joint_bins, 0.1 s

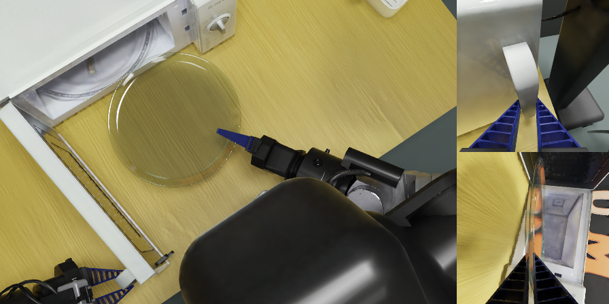R joints 8 -51 53 -116 -85 -29 110, 307 -105 106, 81 53 -26, 14 26 96, 8. L joints -32 89 -67 -109 -30 -50 33, 182 173 136, -20 -83 -52, -97 24 -1, 23. Camera 131 0 1116, 14 -9 -99, -56 -83 0

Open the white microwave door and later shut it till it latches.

127 129 128 129 128 128 128 0 128 128 128 128 128 128 128 0
